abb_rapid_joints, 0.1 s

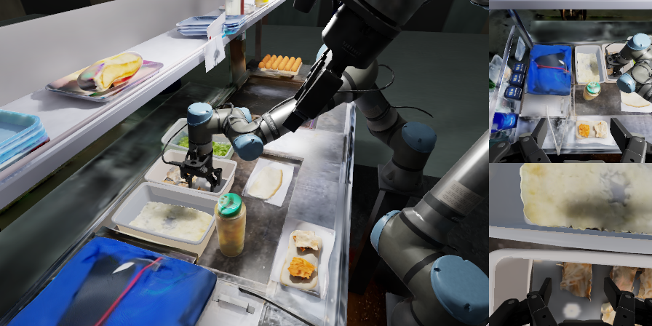R joints -53 -135 -67 -65 88 -60, 708 55 34, 8 4 -100, 99 12 8, 77. L joints -52 -61 -87 -100 74 34, 375 332 526, 49 -1 -87, 0 -100 2, 88. Camera 321 747 740, 25 -76 -60, -95 -31 0
T_ROB_R: MoveAbsJ [-52.7,-135.0,-67.1,-64.6,88.3,-60.2], vmax, fine, tool0;
T_ROB_R: g_MoveTo 76.6;
T_ROB_L: MoveAbsJ [-51.8,-60.8,-86.6,-100.3,73.6,33.9], vmax, fine, tool0;
T_ROB_L: g_MoveTo 87.6;

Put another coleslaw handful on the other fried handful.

T_ROB_R: MoveAbsJ [-53.4,-137.2,-64.7,-66.7,90.2,-60.9], vmax, fine, tool0;
T_ROB_R: g_MoveTo 76.4;
